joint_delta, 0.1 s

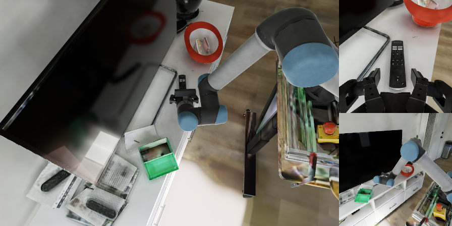R joints -173 -36 97 -148 -144 94, 626 13 267, 7 -80 -59, -100 -8 -1, 55. Camera 644 595 1215, 4 -45 -89, -100 -6 -2

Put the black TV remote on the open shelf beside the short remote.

R494509502481500489501
